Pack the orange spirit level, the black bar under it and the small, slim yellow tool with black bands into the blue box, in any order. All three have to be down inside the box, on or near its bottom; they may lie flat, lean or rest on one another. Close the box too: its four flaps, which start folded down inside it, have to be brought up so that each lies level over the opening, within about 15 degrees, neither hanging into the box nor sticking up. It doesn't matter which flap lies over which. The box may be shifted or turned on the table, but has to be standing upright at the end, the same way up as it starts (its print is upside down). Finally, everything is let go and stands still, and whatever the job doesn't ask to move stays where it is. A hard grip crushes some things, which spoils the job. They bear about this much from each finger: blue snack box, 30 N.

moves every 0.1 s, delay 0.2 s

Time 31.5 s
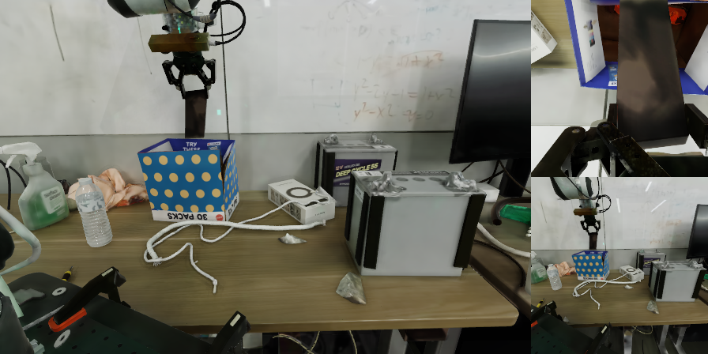C520 R449514462502593535400501503064e458421325

R492508519502505501490
R494506517501504500490
R495506516501503500490
R495505515501503500490
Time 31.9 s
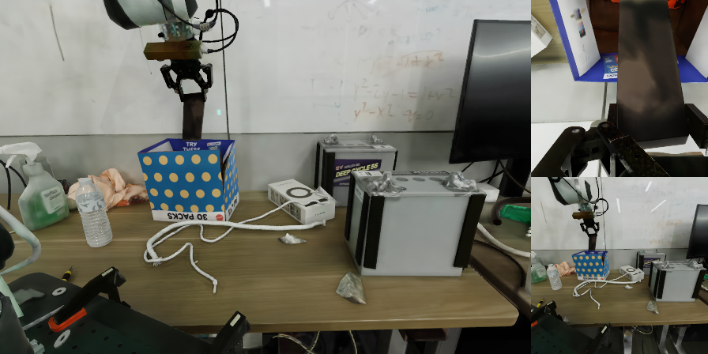C520 R447517466504592538400501509064e457423328

R495506515502503500490
R496506514501503500490
R497505511
R499503509
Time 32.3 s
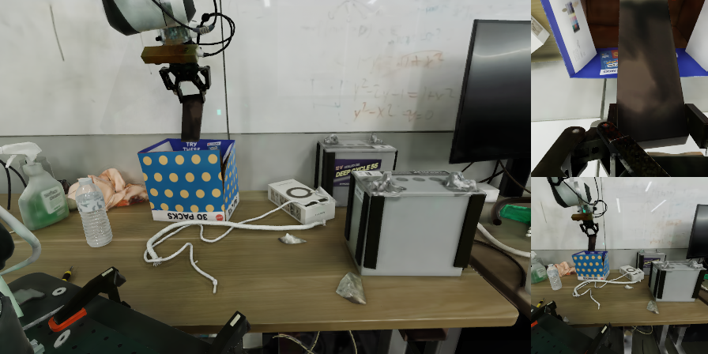C520 R445518468506591540401501512064e457424330

R500502508
R501501507
R501502506
R500502506
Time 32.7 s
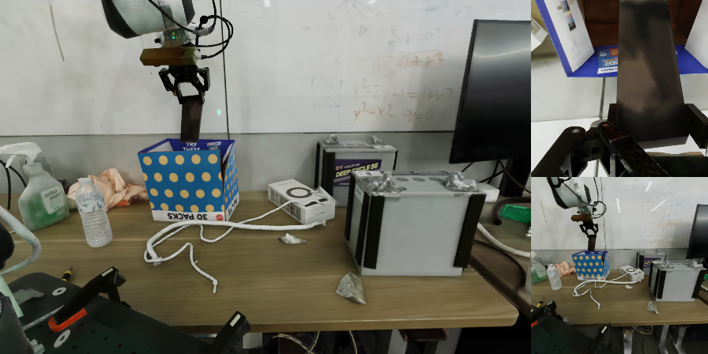C520 R445518469506591540401501513064e456425331

R500502505
R500502503
hold
hold
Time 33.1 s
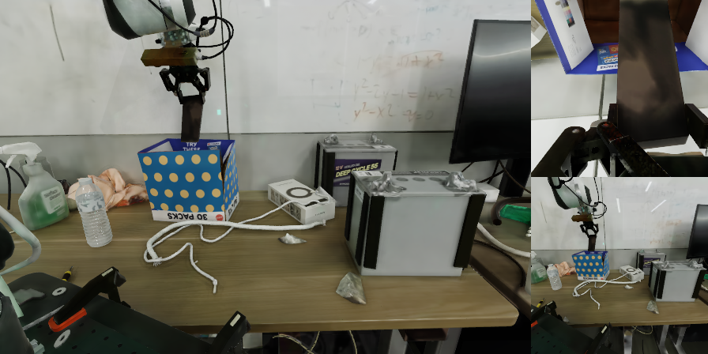C520 R445518471505591541401500512064e457426332

R501500498
R501499497
R500499498
R500499498
